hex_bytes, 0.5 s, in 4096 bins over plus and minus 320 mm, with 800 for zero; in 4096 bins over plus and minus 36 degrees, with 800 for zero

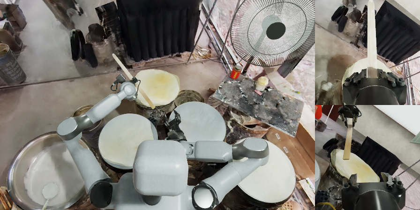R 68 1072 656, -21 22 95, 76 -57 30, 66. L -180 1022 891, -2 60 80, 77 -50 39, 26. Camera 2014, -1 83 55, 100 1 0

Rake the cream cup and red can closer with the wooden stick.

80080080080080080042469E9EB7F16AE7BA7F1FFF
